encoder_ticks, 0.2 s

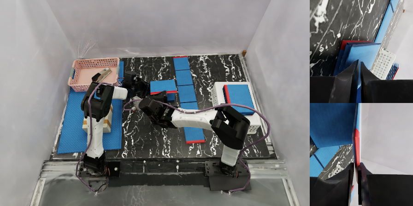R joints 62 100 64 -2 54 -58, 327 -15 182, 93 3 -36, 36 2 93, 8. L joints -19 126 70 20 25 -73, 470 40 34, 57 -62 -54, 37 -40 84, 0. Camera -200 -12 960, 52 4 -85, 0 -100 -5
2748,3191,2778,2027,2662,1393,8,1830,3484,2842,2275,2331,1212,0

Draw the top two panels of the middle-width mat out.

2825,3128,2769,1881,2713,1494,0,1829,3483,2842,2257,2322,1215,0
